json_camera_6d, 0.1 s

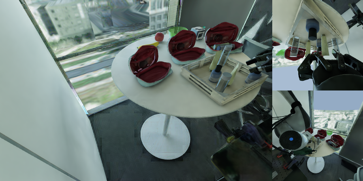R 514 -109 589, -67 33 66, -35 64 -68, 61. Camera 500, -8 -71 -70
{"arm": {"position": [0.514, -0.109, 0.589], "rotation": [0.648, 0.691, 0.319, -0.355, 0.645, -0.677], "gripper": 0.061}}

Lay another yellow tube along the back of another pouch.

{"arm": {"position": [0.507, -0.108, 0.578], "rotation": [0.659, 0.670, 0.343, -0.344, 0.674, -0.654], "gripper": 0.061}}
